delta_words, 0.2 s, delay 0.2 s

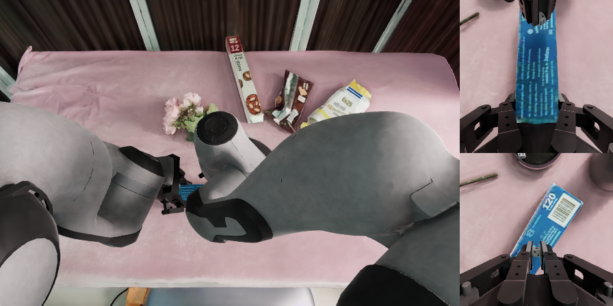R -28 798 258, 0 100 0, 53 0 -85, 10. L -128 847 256, 50 86 2, 3 0 -100, 43. Camera 872, -2 91 41, 100 2 0

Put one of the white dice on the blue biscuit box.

R left 4 down 7 away 2 tipnear 1 close 9 L right 0 tipaway 0 open 1
